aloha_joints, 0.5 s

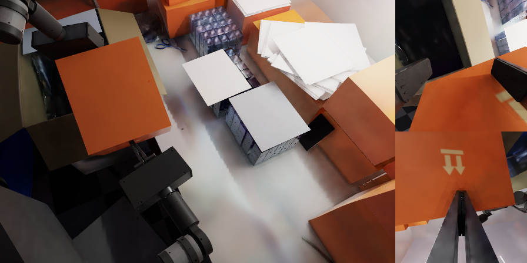R joints 132 -96 41 102 55 -48 -14, 341 91 339, 14 98 -12, -99 14 1, 0. L joints -63 49 45 -109 -114 75 -99, 427 409 352, 30 12 -95, 74 -66 16, 85. Camera 266 -227 958, 33 33 -89, 71 -70 0
[-1.098, 0.864, 0.784, -1.898, -1.998, 1.313, -1.735, 0.99, 2.304, -1.675, 0.723, 1.773, 0.960, -0.845, -0.247, 0.00]

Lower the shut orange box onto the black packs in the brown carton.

[-1.151, 0.797, 0.781, -1.925, -1.981, 1.375, -1.641, 1.00, 2.311, -1.729, 0.651, 1.746, 0.869, -0.786, -0.176, 0.00]
